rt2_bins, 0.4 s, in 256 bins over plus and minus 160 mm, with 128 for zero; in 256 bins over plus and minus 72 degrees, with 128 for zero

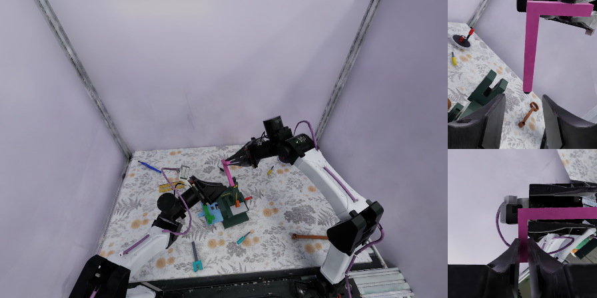R 342 4 367, 23 85 -47, -55 -28 -78, 10. L 304 41 276, 53 -83 20, -70 -29 65, 42. Camera -95 53 879, 70 -5 -72, -9 -100 -2

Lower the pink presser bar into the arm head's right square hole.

0 128 128 128 128 128 128 255 128 128 128 128 127 128 133
